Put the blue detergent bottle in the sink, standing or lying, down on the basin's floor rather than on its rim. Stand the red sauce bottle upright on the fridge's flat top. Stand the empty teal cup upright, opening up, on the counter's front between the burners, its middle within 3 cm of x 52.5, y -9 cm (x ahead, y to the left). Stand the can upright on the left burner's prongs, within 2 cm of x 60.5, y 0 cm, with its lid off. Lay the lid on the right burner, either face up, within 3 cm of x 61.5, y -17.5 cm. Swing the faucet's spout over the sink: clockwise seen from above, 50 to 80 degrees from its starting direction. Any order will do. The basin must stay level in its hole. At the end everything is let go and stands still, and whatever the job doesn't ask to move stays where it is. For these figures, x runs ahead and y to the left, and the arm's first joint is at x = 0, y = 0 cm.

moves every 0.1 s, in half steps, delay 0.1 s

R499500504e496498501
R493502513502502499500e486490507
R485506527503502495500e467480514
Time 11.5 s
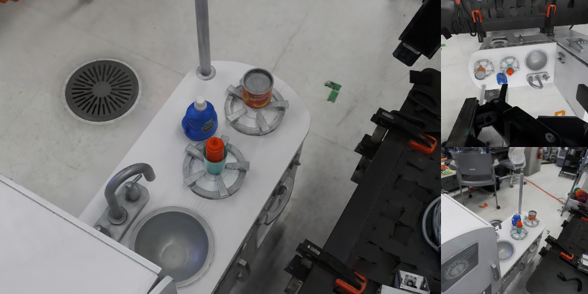C562 R554619348480598499444488418088e665543281

R472510544506504491500e446466525
R460516566509506488500e420454537
R447524585512508485500e392444550
R434534601513508481500e368440563
R423548612514508479500e345442577
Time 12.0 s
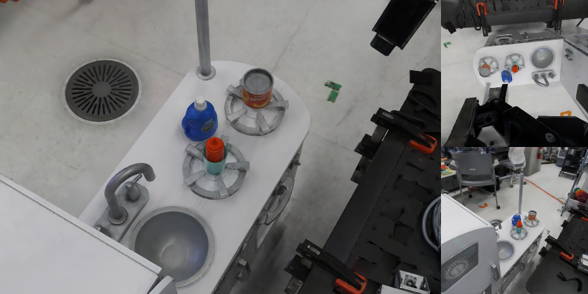C562 R548622356484599504442494419088e655538287

R413564620514508477500e329448592
R401584625512506478500e315462607
R395606626512504478500e305478621
R389626624509502480500e302500632
R386648619507500481500e302522643
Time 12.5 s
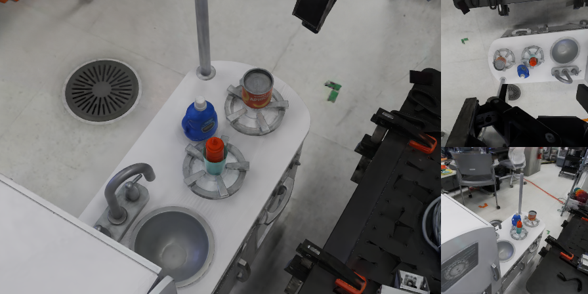C562 R534637375495599512441507420088e629533303

R384668610504498485500e306546648
R387688601502498486500e314570650
R394704588499498489500e328594652
R401716571496498493500e346614648
R409722557495498497500e364630642
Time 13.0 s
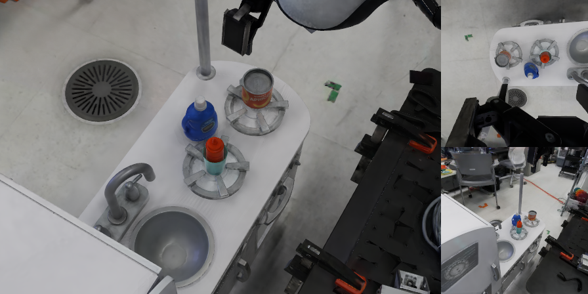C562 R517671389503599512444512418088e599542326

R419722541492498500500e383640631
R429716527491500504500e403646619
R440706515488500505500e421648605
R449692505490502506500e436646593
R457674499490502506500e453638579
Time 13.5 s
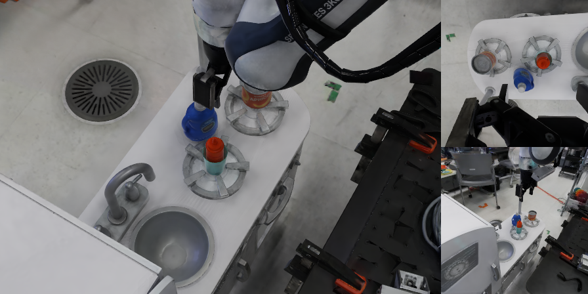C562 R508711391504600505445507416088e580564346

R462652494492504506500e466624566
R469624494492504506500e476608552
R474594495494504507500e486584540
R479560501496504507500e494558530
R481530508498504506500e499534518
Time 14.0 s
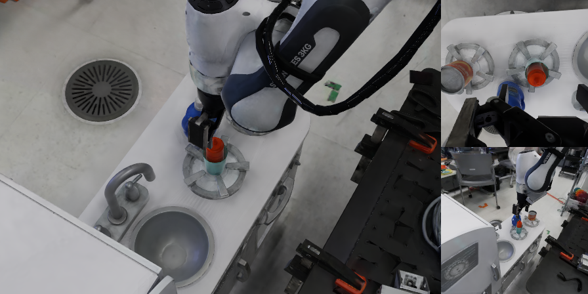C562 R505734387502600500445501417088e574582354

R485510511
R487498511
R487496509
R490496506
R495498505
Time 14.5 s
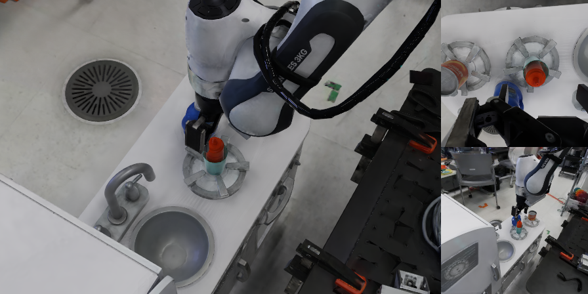C562 R503736388500600500444500417088e574585356

R499502504
hold
hold
hold
hold
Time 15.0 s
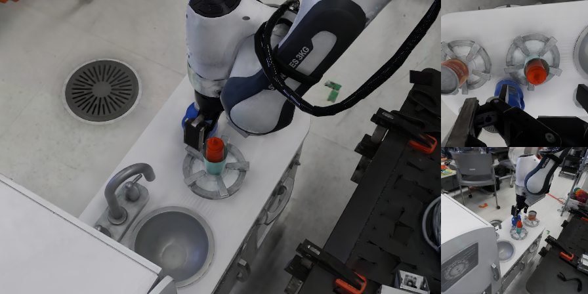C562 R503736389500600500443500418088e574585357

hold
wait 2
R500520500501498498477
R498542499501498498477
R498558501501500498480
R495566503500500500490
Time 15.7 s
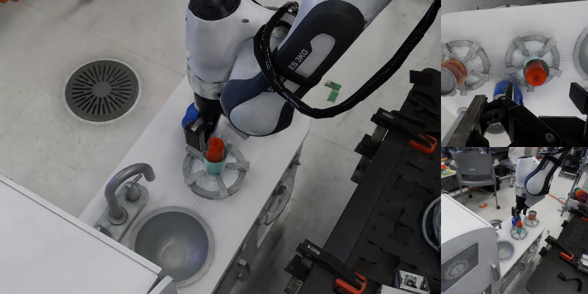C562 R503739388500600499444499417065e574588357

R495562505
R492552508
R493538511
R495528511
R495524511
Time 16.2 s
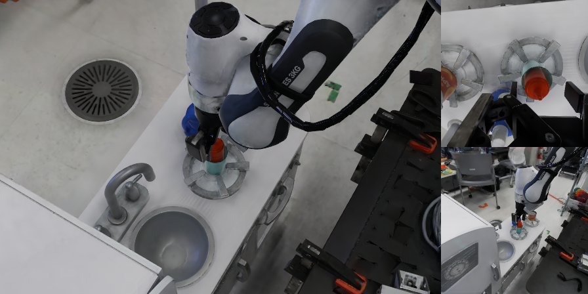C562 R503748387500600497443498418065e572595359

R497522510506498500500
R497522510506498500500
R498524508506498500500
R496520507
R496516507
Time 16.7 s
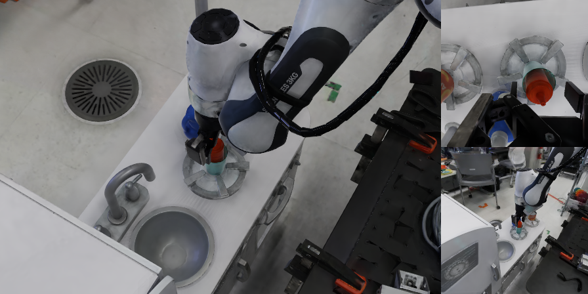C562 R503751388500600498443498418065e571598359

R497510510
R497506510
R499502510
R500502508
R500502506
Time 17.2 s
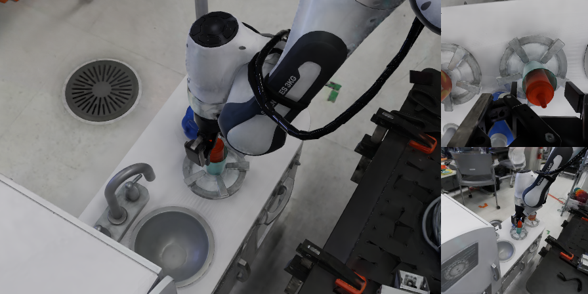C562 R502752388499600498443498418065e571600359

R501502504
hold
hold
hold
hold
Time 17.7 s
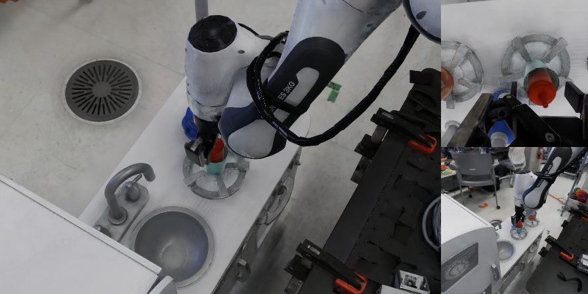C562 R502753389500600501444500417065e570600357

hold
hold
hold
hold
R501498498498500499460
R501498498498500499460
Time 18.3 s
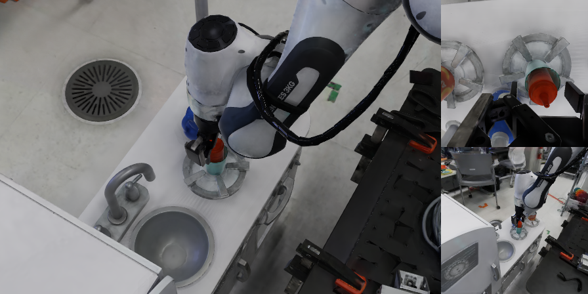C562 R502753389500600501444501417062e570600357

R501498498498500499460
R501498498498500499460
R501498498498500499460
R501498498498500499466
R501500498498500499467
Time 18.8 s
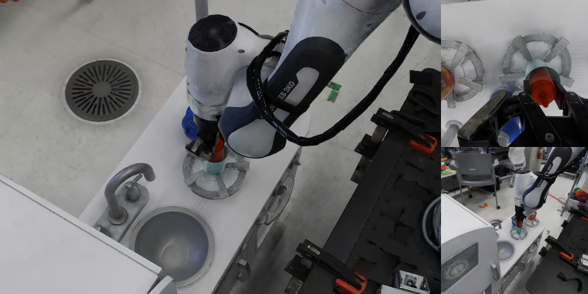C562 R502753389500600501444501417033e570600357

R501500498498500499467
hold
hold
hold
hold
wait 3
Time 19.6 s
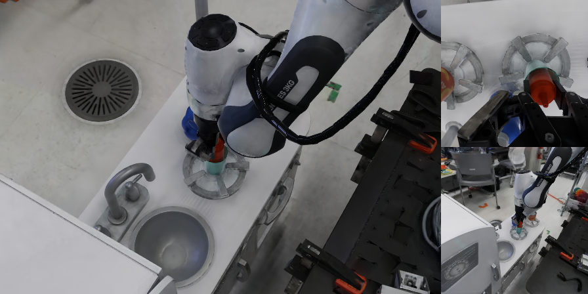C562 R502753389500600500443500418033e570600358

R500500500
R500482500
R500466500
R500440500
R504418499
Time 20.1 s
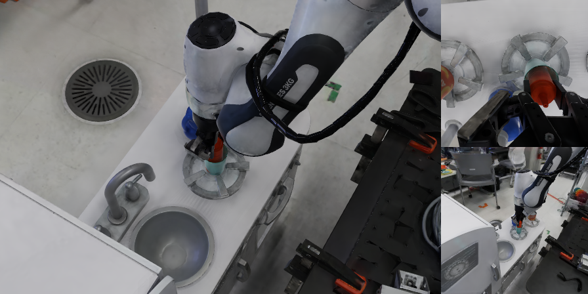C562 R501751389500600500444500417033e571597358

R509402496
R515394491
R520400489
R522410487
R522438485
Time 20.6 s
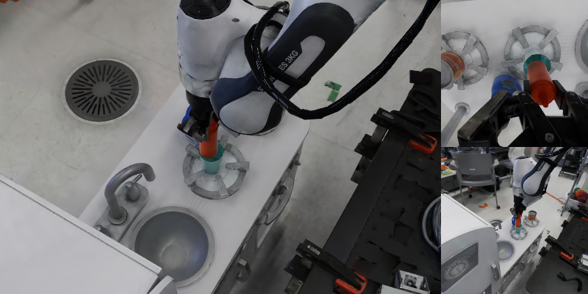C562 R500735391499600500444500417033e573588357

R522464487
R520482487
R518492488
R515494489
R512492493
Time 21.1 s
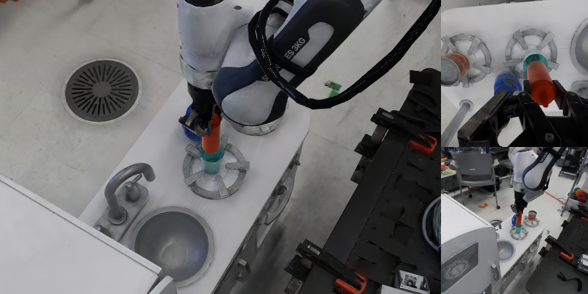C562 R501732389500600500444500417033e575583356

R509490496
R507490498
R502494501
hold
hold
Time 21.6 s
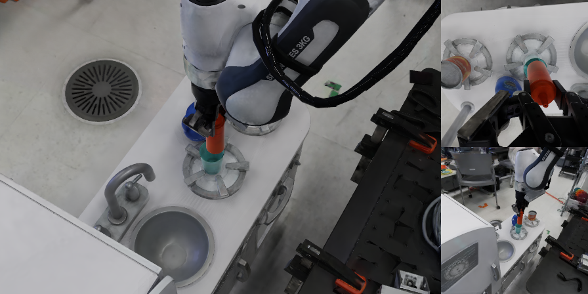C562 R503730389501600500444500417033e575581356

R498504501
R498504501
R498504501
R497504503
R499504504
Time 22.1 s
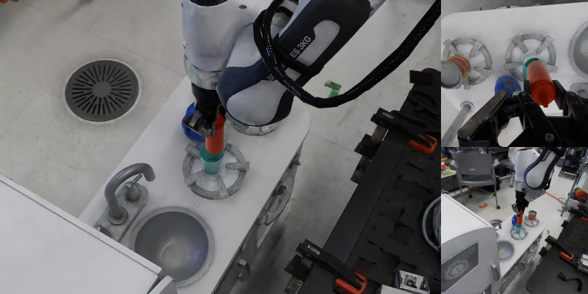C562 R502730388500600500444500417033e575581356

R499504504
R499504502
R499504502
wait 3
R498504499
R490484489
R485466479
R474428458
R466394440
R464366424
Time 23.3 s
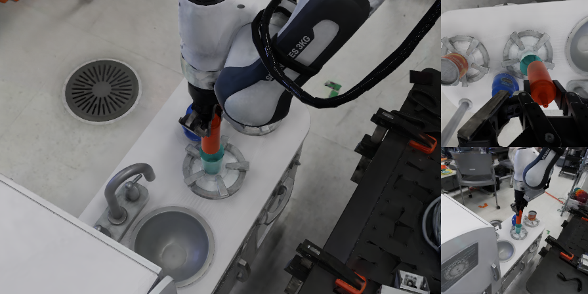C562 R498726386498600500444499417033e576578353

R470350416
R477344413500500494490
R483346413500500492490
R487350416500500492490
R487352416502502492490
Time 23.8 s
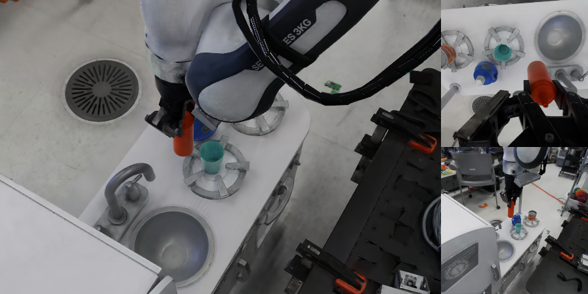C562 R488701372497600499444498417033e578564344

R486354418502502494490
R484356417502502494490
R483358415502500494490
R481362414502500492490
R474370409502500492490
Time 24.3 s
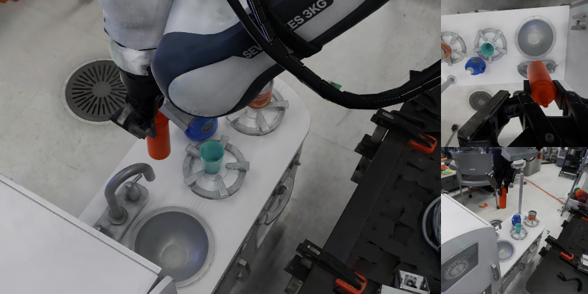C562 R481677357497600500444498417033e583553334

R465378404502502494490
R460400407
R463420414
R462436422500502494490
R477456446500502494490
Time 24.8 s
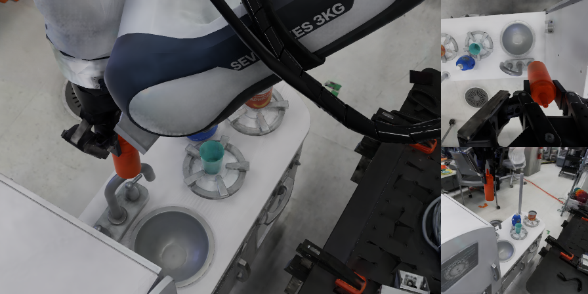C562 R473660340498600500444499417033e584548326

R473462445
R466468440
R457470427
R464476439
R458484437
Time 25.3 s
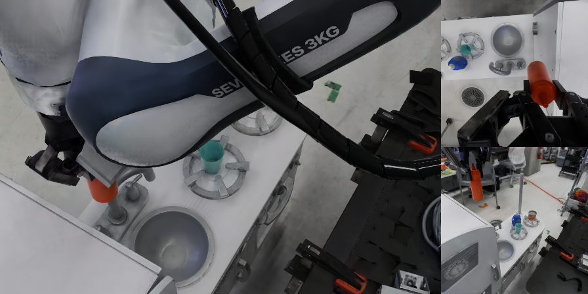C562 R467654329498600500444499417033e581549323

R456490437
R448492429
R458494446
R458500448
R460504454
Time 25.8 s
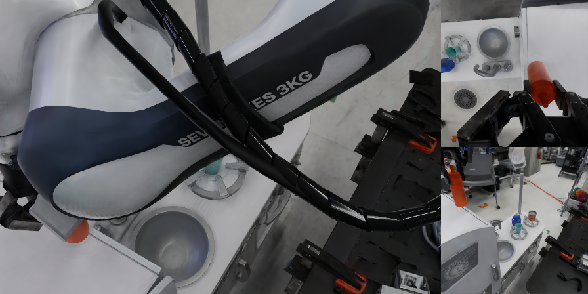C562 R460653316498600498444498417033e576552320

R462506457
R469504467
R476512479
R484518492505500495490
R488522499505500495490
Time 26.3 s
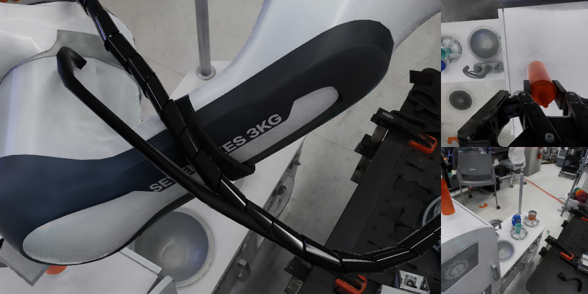C562 R455656309499600498444498417033e571556319

R492520500
R491514502
R491512502
R491510504
R492506506
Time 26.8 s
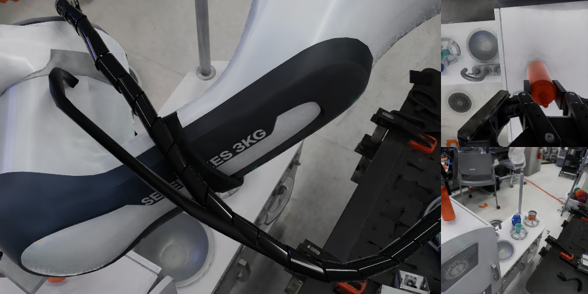C562 R455660308500600498444498417033e569558319

R492508506
R490510506
R490506506
R490504506
R490502506
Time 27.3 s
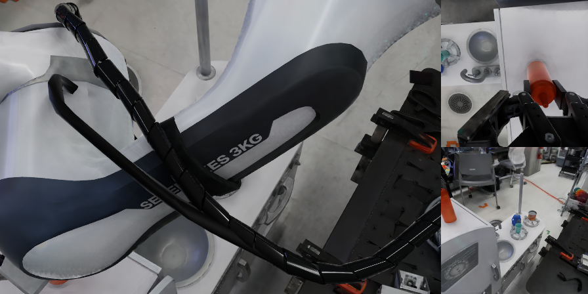C562 R455661308501600498444499417033e569559319

R490502506
R490502506
R492504506
R495502505
R497502503
R501502504
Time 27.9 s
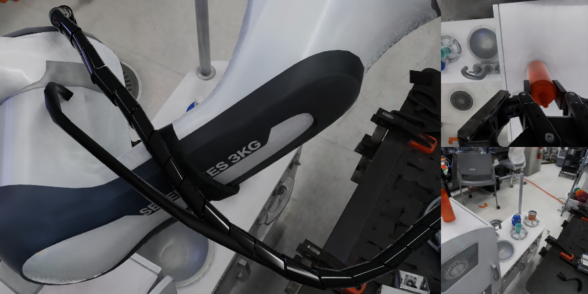C562 R453661309500600500444500417033e568560319

R503502503
R504502501
R504502501
R504502501
R506502502
R506502502
R506502502
R506502502500500500540
R506502502500500500540
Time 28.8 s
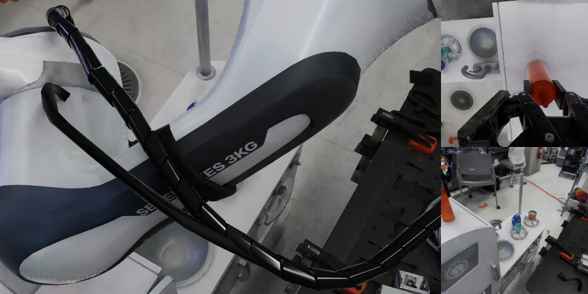C562 R453661309500600500444500417033e568560319

R506500502500500500540
R502496499500500500540
R499466496499500502537
R499440496499500502528
R509408513499498502519
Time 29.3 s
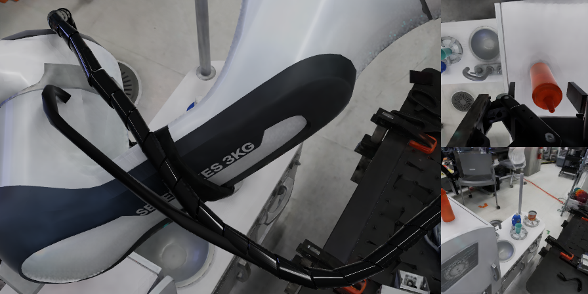C562 R454662310501600501444501417079e568560319

R522384528498494501509
R537404549498488501500
R549436565494482500500
R559470573494478500500
R555492551492482500500
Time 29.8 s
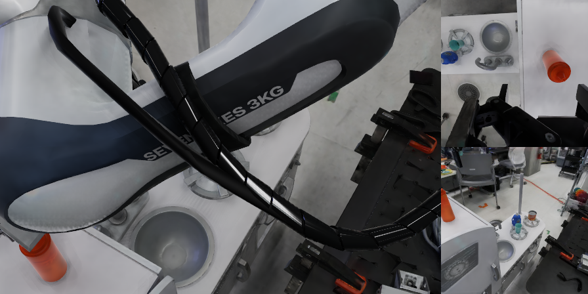C562 R457649320501600503448503415088e574554320

R553502549492482500500
R551502549493480502500
R553502557493476504500
R543498542492480506500
R544502547492480506500
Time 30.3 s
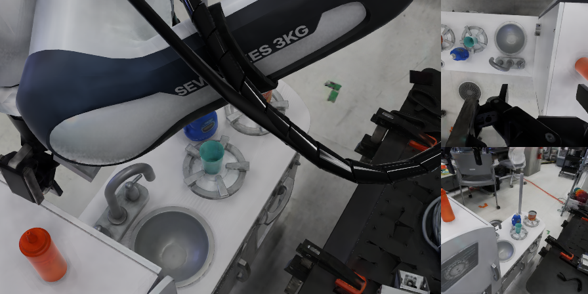C562 R466652334503600503457504410088e579551324

R543508548494480507500
R545516557494478507500
R536510543494482507500
R533518546494482507500
R531524547494480507500
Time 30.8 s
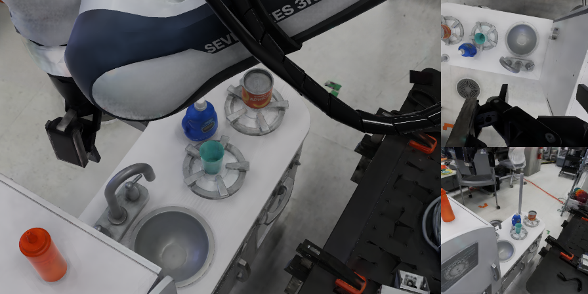C562 R473656345503600502466503406088e583550328

R533532554494478507500
R526524544496482507500
R521532547496482507500
R516540550496480507500
R516552556497476505500
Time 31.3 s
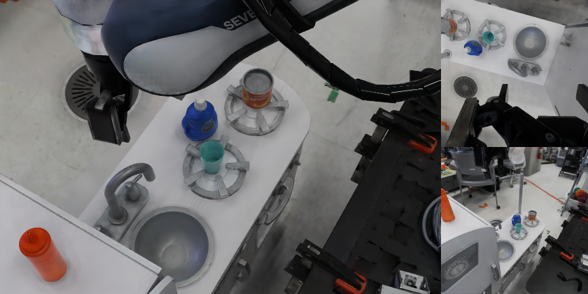C562 R479663355503600501475502403088e584550332

R511546546498480506500
R508552550498480506500
R505556551498480508500
R506562557498478508500
R502550548498482508500
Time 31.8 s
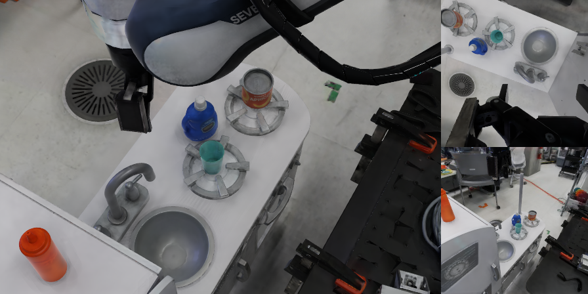C562 R483673365503600500485501401088e584554337

R501554550498480508500
R501556552498478506500
R501560558500476506500
R496548548498482508500
R492550554498482508500
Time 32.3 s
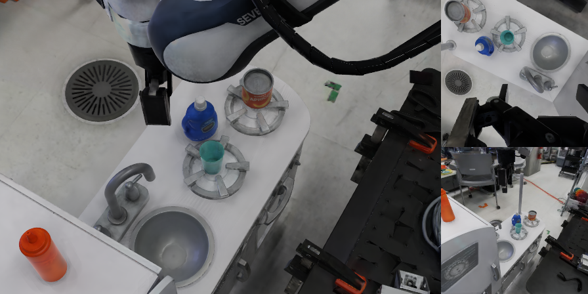C562 R487685374504600501495501400088e582559343

R493554558498480508500
R493560566500478508500
R490550553498482508500
R492554556498480508500
R491556558498480508500
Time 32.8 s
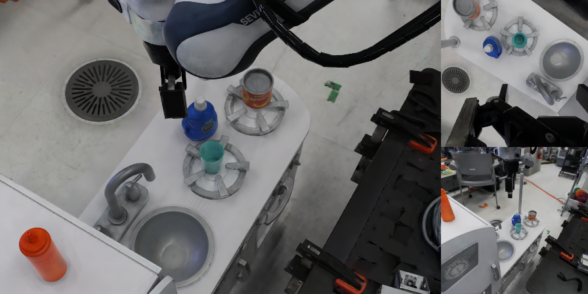C562 R489696383504600500505500400088e581565349

R493562566500478508500
R490550555500482508500
R490554555497482510500
R490558555497480510500
R492566562500478508500
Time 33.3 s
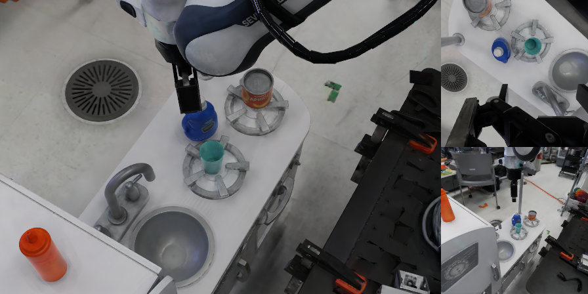C562 R492706391504600500515499401088e580573354

R490554553500482508500
R488560553500482508500
R488564553499480510500
R491572558499478510500
R489558549499482510500
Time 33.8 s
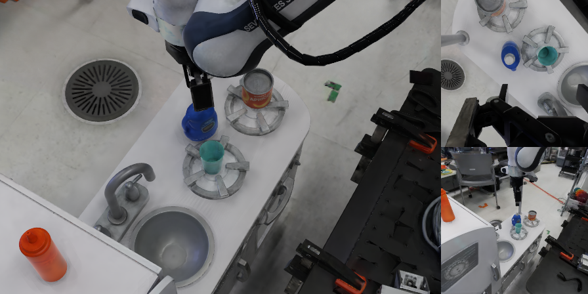C562 R495719400504600500526499403088e579583359

R488558546497484510500
R485552544500484508500
R483546541500484508500
R484542537500486508500
R485536533500488508500
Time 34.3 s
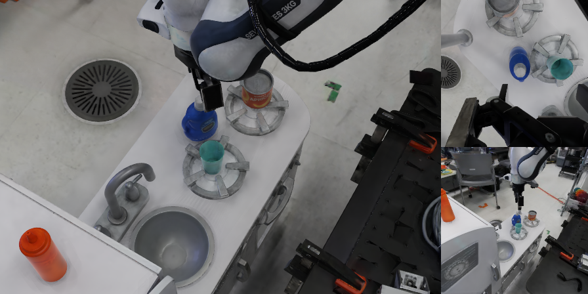C562 R497729405504600500534498406088e578592363

R484526529500490508500
R483520527500492508500
R483516525499492510500
R484514523500494508500
R486514523502494509500
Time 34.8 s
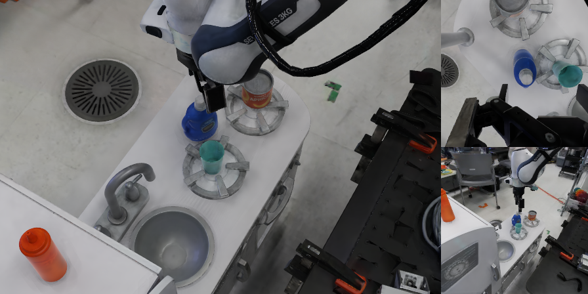C562 R497734408504600499537498407088e578597364

R486514523502494509500
R486512521500494508500
R485506519500494508500
R483502516500496508500
R484498514500496508500
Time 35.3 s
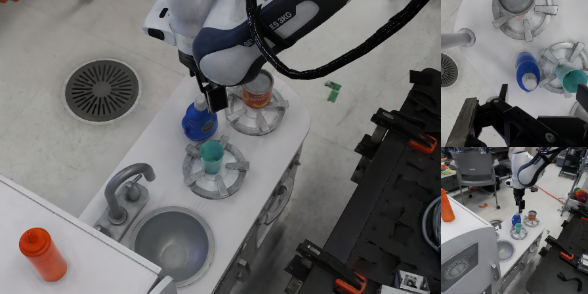C562 R498737409504600500539498408088e578599365

R484496512500496508500
R484496512500496508500
R485496509500498508500
R489498503498500506500
R492500498
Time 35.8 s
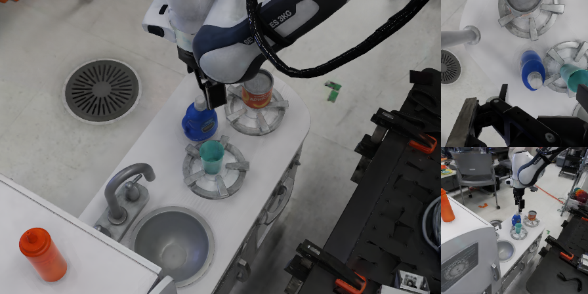C562 R496736411501600501540500409088e578600365

R495500497
R497500497
hold
hold
hold
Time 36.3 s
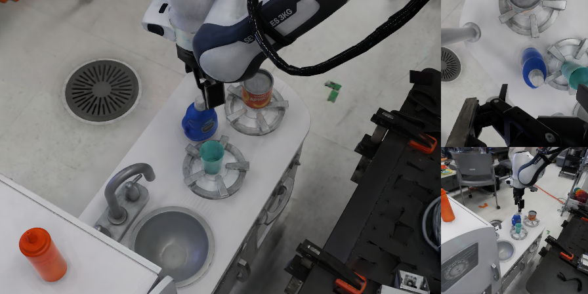C562 R496736411500600500540500408088e578601365

hold
R495518495500490500482
R488538489500480500482
R487564488500480500485
R487578493502484501495
R490568497504490501500
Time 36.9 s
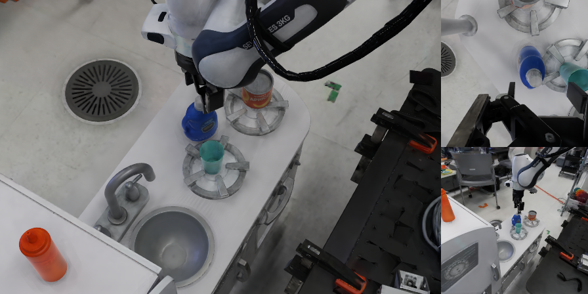C562 R495742409500600498547498412070e578605366

R491562504504494499500
R492552508504496499500
R491544510507496498500
R491538510507496498500
R492530508507496498500
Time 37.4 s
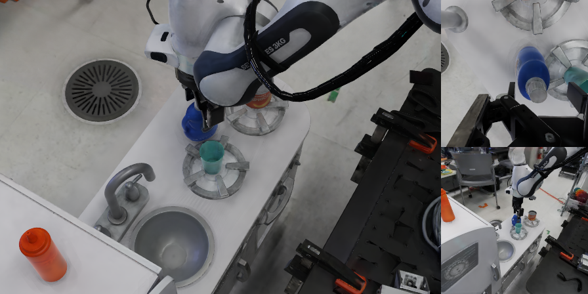C562 R495752408499600497549498413070e577614365

R494526509507498498500
R496524509507498498500
R497522510507498498500
R497522510507496498500
R497524510507496496500
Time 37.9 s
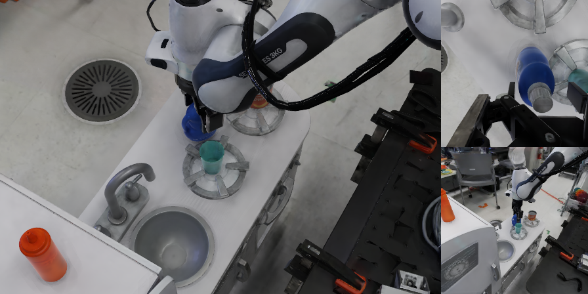C562 R494756408499600497549498413070e576618365

R496518509507496496500
R496512507507496496500
R498506508507498496500
R500504508507498496500
R502502509507498496500
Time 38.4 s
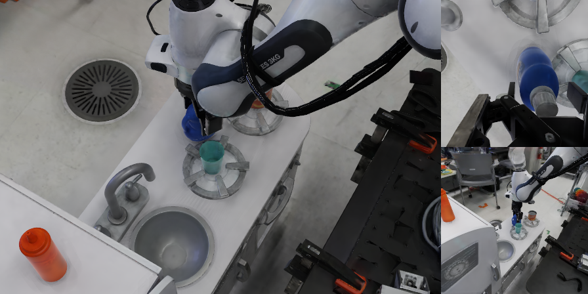C562 R494758408498600497549498413070e576621364

R502502507507498496500
R501502504505498495500
hold
hold
hold
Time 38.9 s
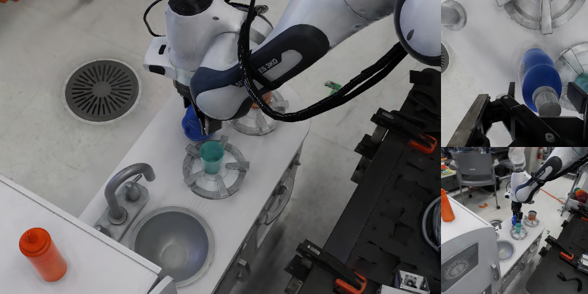C562 R493758409500600500551500414070e575621363

R504500501
R504500501
hold
hold
hold
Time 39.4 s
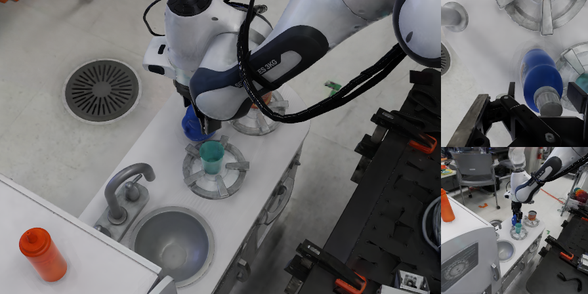C562 R493758409500600500550500413070e575621363

R502500499500500500460
R501500498500500500460
R501500498500500500460
R501500498498500501460
R501500498498500501460
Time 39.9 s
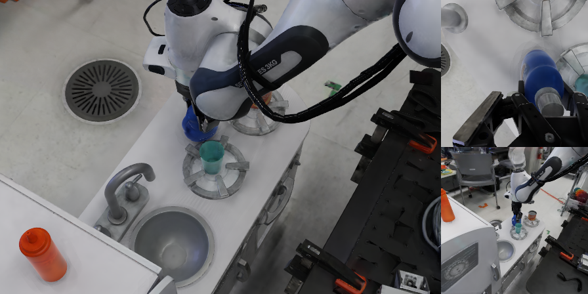C562 R494758409501600500550500413043e575621363

R501500498498500501460
R501500498498500501460
R501500498498500501460
hold
hold
hold
